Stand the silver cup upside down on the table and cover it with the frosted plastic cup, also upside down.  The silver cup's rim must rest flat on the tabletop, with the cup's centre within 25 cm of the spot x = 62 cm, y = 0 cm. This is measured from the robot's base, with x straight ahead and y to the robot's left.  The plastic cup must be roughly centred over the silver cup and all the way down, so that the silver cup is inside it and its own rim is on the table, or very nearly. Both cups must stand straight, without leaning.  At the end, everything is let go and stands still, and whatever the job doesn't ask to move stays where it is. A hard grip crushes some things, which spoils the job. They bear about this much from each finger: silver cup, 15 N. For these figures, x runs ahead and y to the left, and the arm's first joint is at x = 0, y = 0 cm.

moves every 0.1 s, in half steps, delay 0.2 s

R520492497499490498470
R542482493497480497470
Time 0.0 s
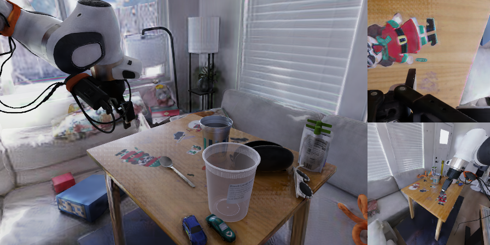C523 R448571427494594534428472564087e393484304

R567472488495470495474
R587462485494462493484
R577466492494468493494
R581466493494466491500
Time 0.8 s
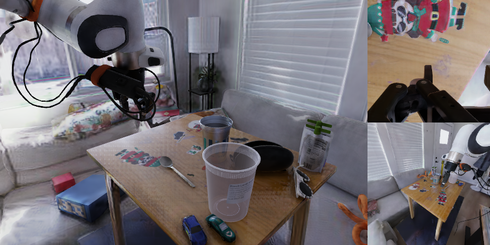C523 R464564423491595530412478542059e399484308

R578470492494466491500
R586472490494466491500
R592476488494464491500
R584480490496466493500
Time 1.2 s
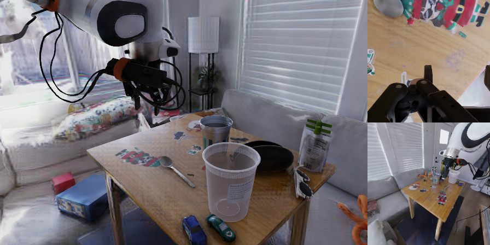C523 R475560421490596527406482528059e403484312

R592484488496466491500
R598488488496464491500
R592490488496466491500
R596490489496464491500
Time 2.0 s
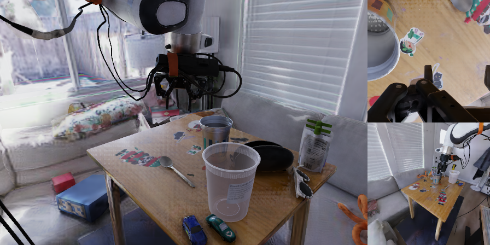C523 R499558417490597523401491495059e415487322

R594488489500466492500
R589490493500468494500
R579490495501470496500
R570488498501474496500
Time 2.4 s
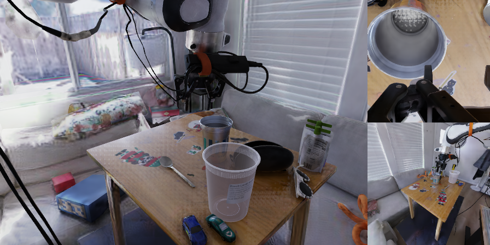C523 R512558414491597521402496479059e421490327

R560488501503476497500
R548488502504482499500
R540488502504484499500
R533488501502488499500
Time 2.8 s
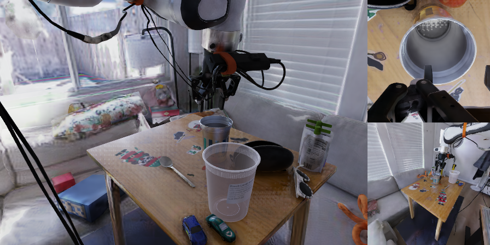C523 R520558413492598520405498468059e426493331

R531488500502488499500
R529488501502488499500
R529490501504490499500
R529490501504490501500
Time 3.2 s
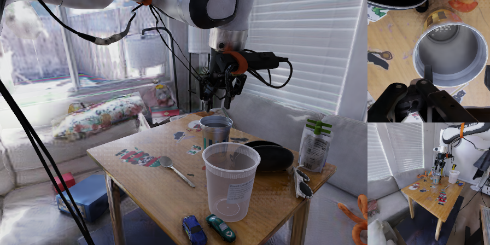C523 R524558413492598519407499463059e429494332

R523490500502492501500
R518490499502494501500
R513490503
R509490502
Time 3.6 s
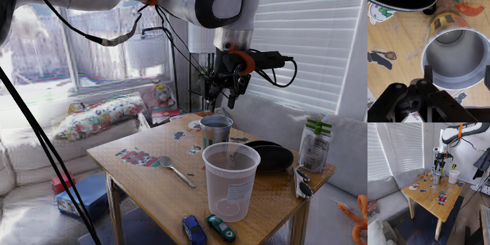C523 R526558412492598519408500461059e431495333

R507490502
R507490502
R506492500
R506494500
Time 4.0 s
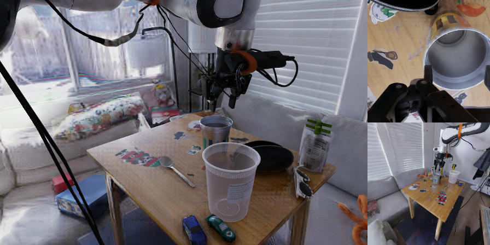C523 R527557412491598520408500460059e432496334

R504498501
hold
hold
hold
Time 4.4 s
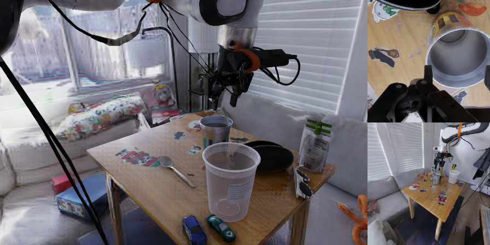C523 R528556413491597520409500459059e432496334

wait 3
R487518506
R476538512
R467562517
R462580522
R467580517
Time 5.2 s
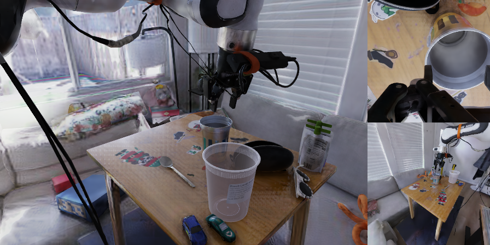C523 R526560413490597520409499459059e432497335

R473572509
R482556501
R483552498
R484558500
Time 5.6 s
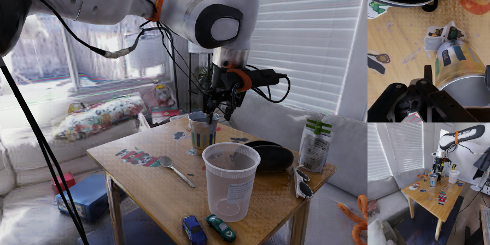C523 R524568416490597520409499459059e431496335

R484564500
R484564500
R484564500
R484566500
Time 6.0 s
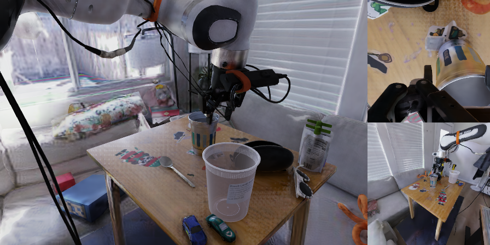C523 R524568415491597522408501460059e430495334

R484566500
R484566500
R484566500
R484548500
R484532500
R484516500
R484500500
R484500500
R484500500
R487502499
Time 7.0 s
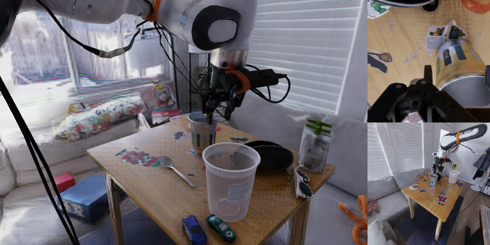C523 R524568416491597522409500460059e430495334

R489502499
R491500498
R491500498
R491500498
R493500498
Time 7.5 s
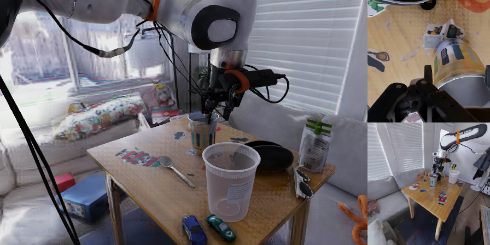C523 R523568416490597522409500459059e430495334

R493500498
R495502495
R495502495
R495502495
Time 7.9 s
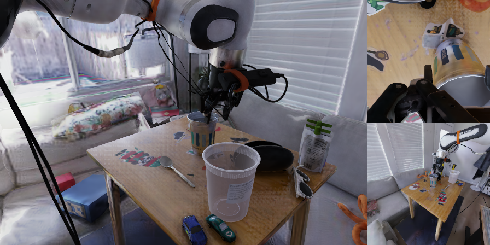C523 R523568416491597521409500458059e430495334

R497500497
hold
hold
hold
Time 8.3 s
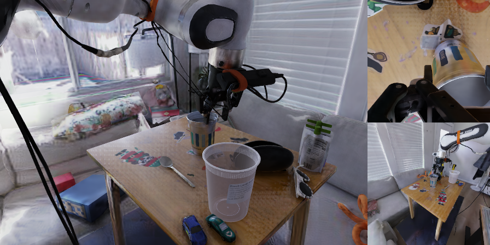C523 R522568415491597520409500459059e430495334

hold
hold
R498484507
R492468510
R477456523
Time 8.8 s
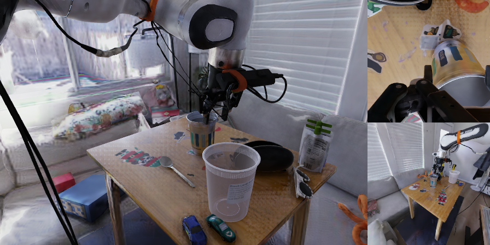C523 R522567416491597520409500459059e429494333

R466448534
R467458533
R476470527
R486484518
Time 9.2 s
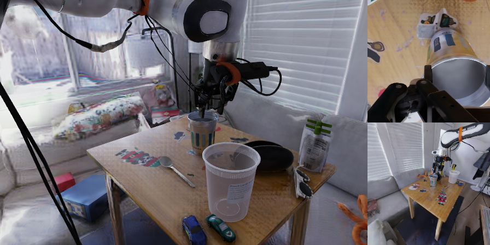C523 R517562419491597521409501459059e427494333

R491490513
R493492512
R491492513
R494492510
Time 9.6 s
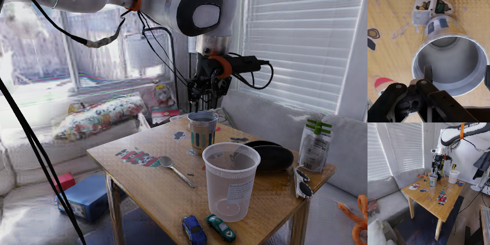C523 R515561422491597521409501459059e426493333

R499492504
R502492501
R504492501
R504494501
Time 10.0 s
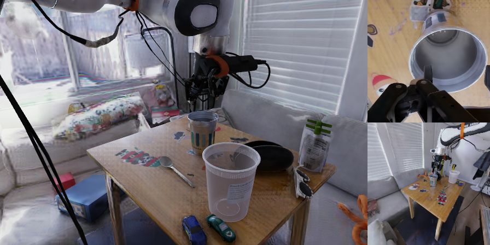C523 R513560423491597521409500459059e426493333

R504494501
R504494501
R504496501
R506498500
R506502500
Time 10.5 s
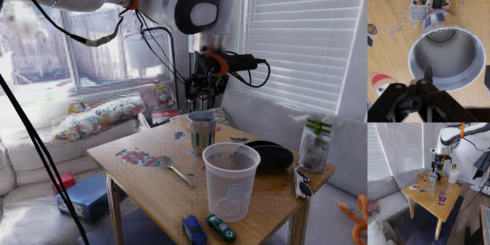C523 R513559423491597521409500459059e426493333

R506504500
R506506500
R506504500
R504502501
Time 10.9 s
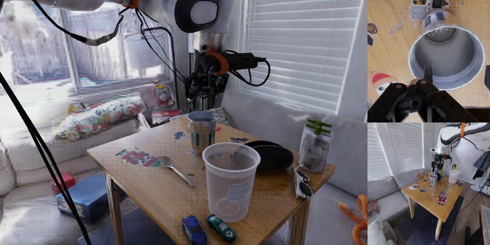C523 R513559423491597520409500459059e426493333

hold
hold
hold
hold
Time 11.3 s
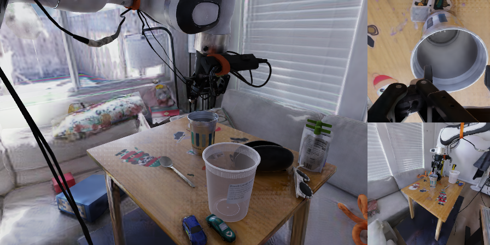C523 R514560423491598520409500459059e427494334

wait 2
R498518509
R497534519
R496554526
R498568530
R496568526
R495562520
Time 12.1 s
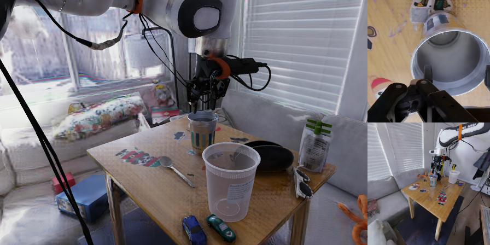C523 R514565424490598519409498459059e428495335

R493548514
R492538510
R492530508505498497500
R492524508506498498500
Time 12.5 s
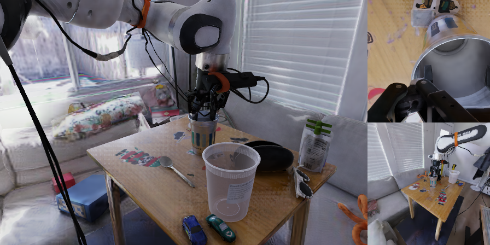C523 R515573426490598518408498460059e429496337

R491522506
R489522507
R489522507
R489520507
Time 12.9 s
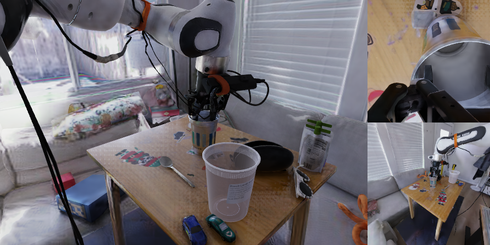C523 R515574426490598518408498460059e429496337

R491520506
R491520506
R489502505
R488484501
R490468501
R490452501
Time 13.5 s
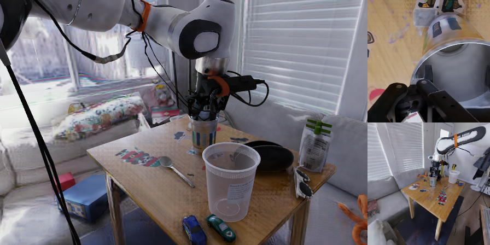C523 R515574427491598520408499460059e429496337

R490452501
R489458499
R491468498
R491474498
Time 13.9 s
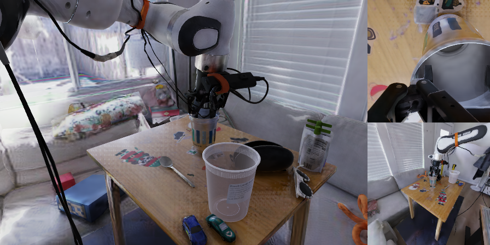C523 R515571427491597521409500459059e428496337

R491478498
R491478498
R494480500
R496484499
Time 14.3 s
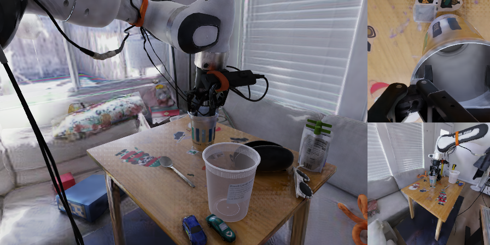C523 R514570427491597520409500459059e428495336

R498492501
hold
hold
hold
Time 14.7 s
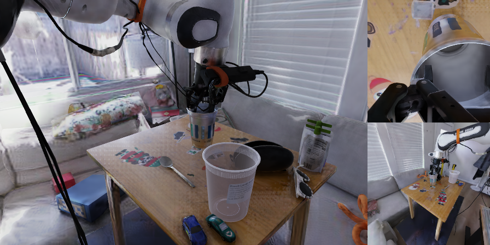C523 R514567427490597521409500459059e428495336

hold
hold
hold
hold
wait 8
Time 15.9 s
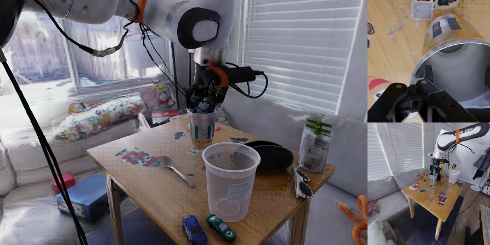C523 R514568427490597520409499459059e428495336

R493498506492496494500
R484496510483492490500
R475494515471486483500
R468492521461480479500
R469490525458478476500
R472490526456478474500
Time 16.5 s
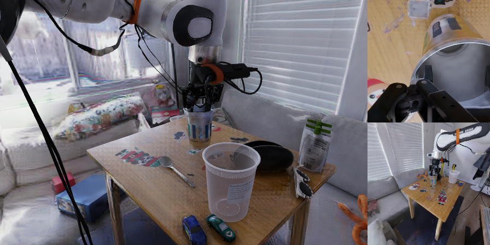C523 R509568429494599510412500453059e427496339

R478490525457478472500
R479490524457478470500
R481492524458478468500
R479492524458478468500
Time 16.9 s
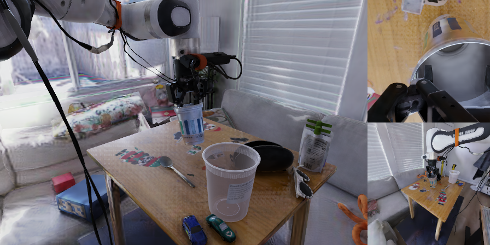C523 R502567433507599489418500443059e424498345

R479500524460478465500
R478506527462478465500
R478512527461478463500
R476516525463478462500
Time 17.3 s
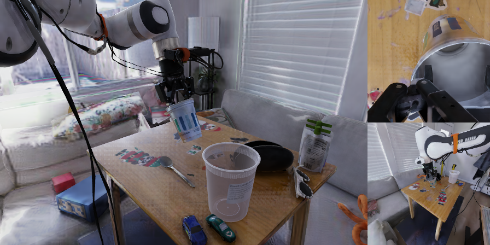C523 R497568437525593472426500433059e421501352

R476518525465478462500
R474518526464478460500
R473518522466478459500
R470518520468478457500
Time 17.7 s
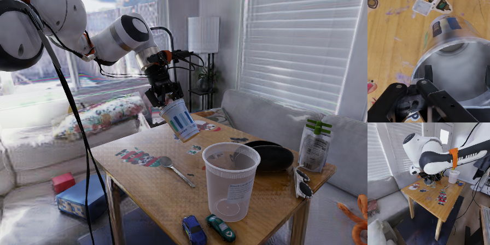C523 R491571442544581461434500425059e416504358

R470518520470478456500
R470516518470478456500
R472516518472478456500
R472516520474478455500
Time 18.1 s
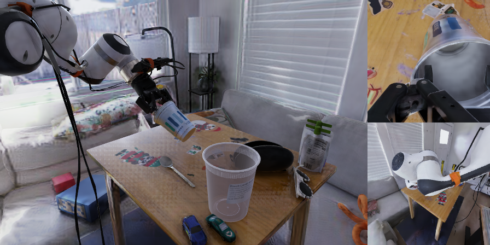C523 R485576447566561456445500417059e409508364

R481522513477480461500
R488526509481484466500
R499520502487488473500
R506516498490492480500
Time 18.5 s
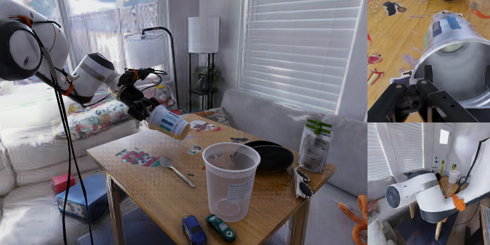C523 R480581450578545458453499412059e405510368

R509510496494494485500
R511506495497496488500
R510504497497496488500
R508504500497496490500
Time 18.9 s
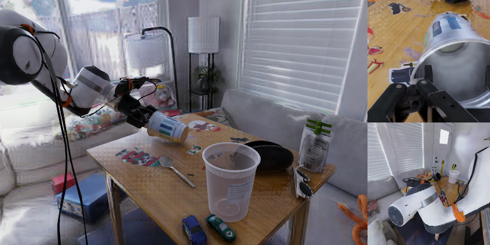C523 R479586450582539458455499411059e404513370

R506506500498496492500
R506508500498496492500
R508504500498496492500
R508502500498496494500
